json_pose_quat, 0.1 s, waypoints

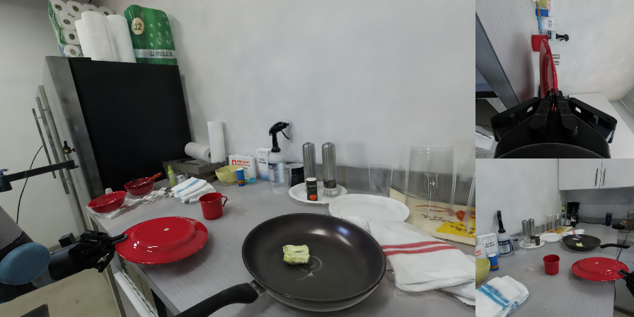R 375 105 83, 90 -42 11, -11 4 99, 4. Camera 272 -533 392, 66 71 -22, 70 -70 -14
{"arm": {"position": [0.375, 0.105, 0.083], "rotation": [0.628, 0.563, 0.356, 0.402], "gripper": 0.004}}

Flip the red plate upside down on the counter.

{"arm": {"position": [0.369, 0.102, 0.051], "rotation": [0.631, 0.560, 0.355, 0.403], "gripper": 0.000}}
